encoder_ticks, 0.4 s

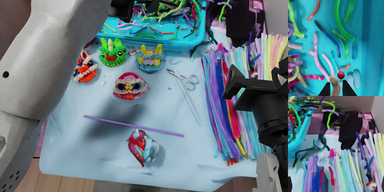R joints 30 -3 -3 125 -4 -26 1, 448 -253 153, 93 -1 -36, -2 -100 -1, 89. L joints 22 5 -21 -82 -78 13 90, 635 66 91, 19 -7 -98, -97 13 -19, 13. Camera 253 -38 510, 31 6 -95, 9 -100 -4
2394,2018,2009,3468,2001,1757,2056,89,2303,2101,1806,1110,1158,2200,3074,13

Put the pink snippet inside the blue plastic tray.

2392,2017,2009,3469,2001,1753,2055,89,2338,2086,1791,1249,1178,2161,2972,9
